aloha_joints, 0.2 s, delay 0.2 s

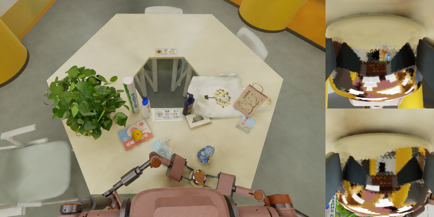R joints 86 -27 -139 -114 105 16 102, 175 -238 32, 32 77 -55, -93 38 -1, 61. L joints -93 -98 148 -95 -46 69 -122, 218 -130 34, -31 -79 -53, 93 -37 1, 59. Camera 66 59 1258, 46 -2 -89, -3 -100 1
[-1.624, -1.709, 2.575, -1.654, -0.797, 1.200, -2.123, 0.76, 1.501, -0.473, -2.419, -1.983, 1.831, 0.283, 1.785, 0.79]

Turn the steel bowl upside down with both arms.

[-1.624, -1.709, 2.575, -1.654, -0.797, 1.201, -2.123, 1.00, 1.502, -0.473, -2.420, -1.983, 1.824, 0.283, 1.793, 0.79]
